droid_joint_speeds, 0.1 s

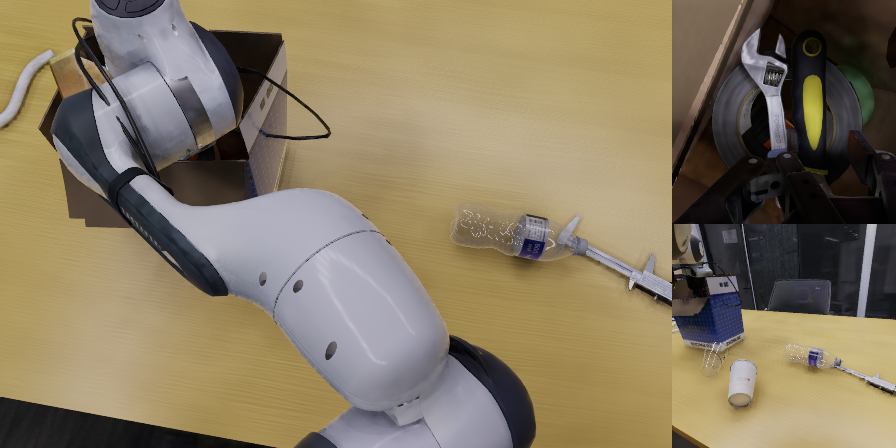R joints 28 48 22 -60 -13 114 100, 592 544 155, 4 18 -98, 80 58 14, 42. Camera 219 216 989, 33 7 -94, 21 -98 0

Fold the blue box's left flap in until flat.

[0.32, -0.03, -0.23, 0.45, -0.21, -0.57, 0.13, 0.53]
